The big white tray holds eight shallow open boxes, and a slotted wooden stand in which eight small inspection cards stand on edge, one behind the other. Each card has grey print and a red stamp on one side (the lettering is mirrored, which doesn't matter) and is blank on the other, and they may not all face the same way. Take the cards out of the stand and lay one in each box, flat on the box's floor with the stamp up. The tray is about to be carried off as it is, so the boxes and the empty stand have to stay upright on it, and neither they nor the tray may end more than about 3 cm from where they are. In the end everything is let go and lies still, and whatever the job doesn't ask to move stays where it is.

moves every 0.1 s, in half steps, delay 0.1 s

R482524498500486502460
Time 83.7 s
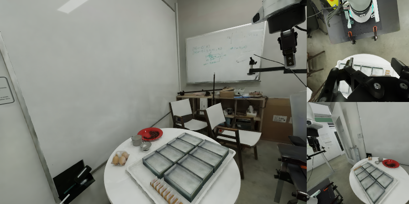C514 R608508355520598493430509429088e693449295

R466548494501472504460
R463552493501470504460
R457564490501466502460
R451570488501466504460
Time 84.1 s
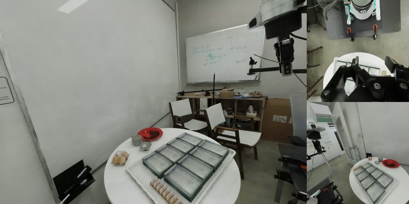C514 R604513354519598495437508423061e693449296

R447576488503464505465
R459558490501472502475
R459560490501470502484
R455562489501468504494
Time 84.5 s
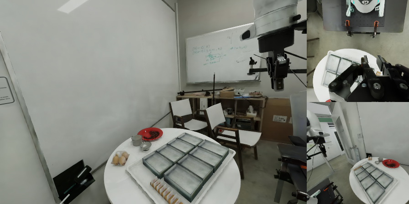C514 R597524352518598498449507414025e691447299

R449572488501464506500
R462558489501472504500
R460560488501472502500
R455564489503468505500
